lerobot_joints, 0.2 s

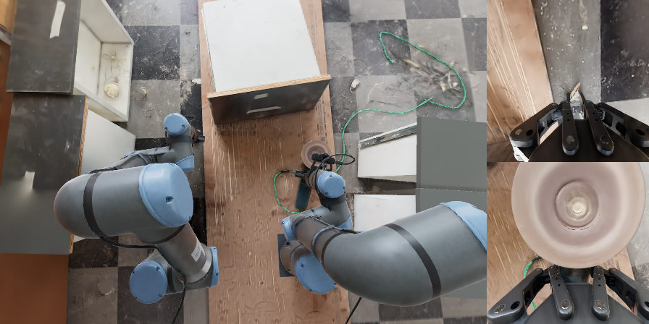R joints -74 -107 -161 6 85 31, 307 -324 64, 15 -5 -99, -29 -96 0, 57. L joints -83 -124 -126 -20 90 -167, 483 174 13, 0 0 -100, 13 99 0, 22. Camera 263 -23 1095, 11 -3 -99, -4 -100 2
{"right_j1.pos": -74.0, "right_j2.pos": -107.1, "right_j3.pos": -160.5, "right_j4.pos": 5.6, "right_j5.pos": 84.8, "right_j6.pos": 31.4, "right_grip.pos": 65, "left_j1.pos": -83.5, "left_j2.pos": -124.3, "left_j3.pos": -126.4, "left_j4.pos": -19.6, "left_j5.pos": 90.0, "left_j6.pos": -166.9, "left_grip.pos": 25}

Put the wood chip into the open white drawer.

{"right_j1.pos": -74.4, "right_j2.pos": -87.3, "right_j3.pos": -156.1, "right_j4.pos": -18.1, "right_j5.pos": 85.2, "right_j6.pos": 28.8, "right_grip.pos": 19, "left_j1.pos": -83.5, "left_j2.pos": -124.3, "left_j3.pos": -126.4, "left_j4.pos": -19.6, "left_j5.pos": 90.0, "left_j6.pos": -166.9, "left_grip.pos": 0}
